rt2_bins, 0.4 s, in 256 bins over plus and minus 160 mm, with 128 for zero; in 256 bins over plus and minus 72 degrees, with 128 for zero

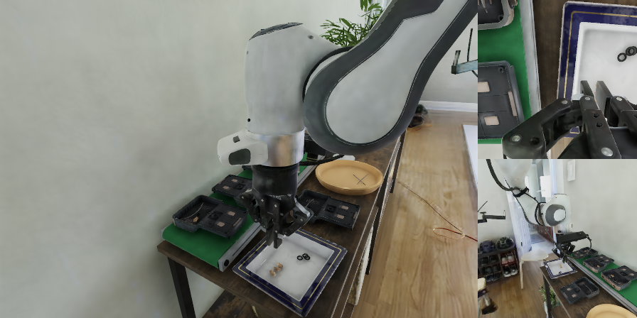R 561 135 53, 2 1 -100, -100 5 -2, 12. Camera 380 463 390, 55 -73 -42, -82 -57 -7

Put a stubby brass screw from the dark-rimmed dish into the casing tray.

0 126 147 117 128 128 125 220
